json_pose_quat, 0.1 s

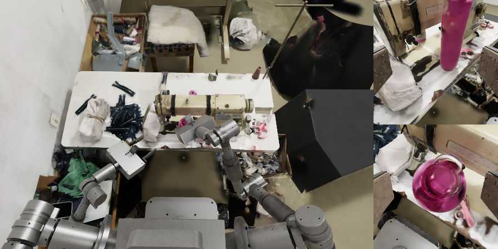R 437 -35 255, 51 31 -80, 51 -86 -1, 78. L 348 142 219, 65 -64 -40, -70 -72 1, 78. Camera 49 -46 1207, 37 1 -93, 1 -100 -1
{"right": {"position": [0.437, -0.035, 0.255], "rotation": [0.086, -0.917, -0.248, -0.302], "gripper": 0.078}, "left": {"position": [0.348, 0.142, 0.219], "rotation": [0.210, 0.775, -0.313, 0.507], "gripper": 0.078}}

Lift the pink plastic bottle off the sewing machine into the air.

{"right": {"position": [0.448, -0.031, 0.226], "rotation": [0.082, -0.918, -0.248, -0.298]}}
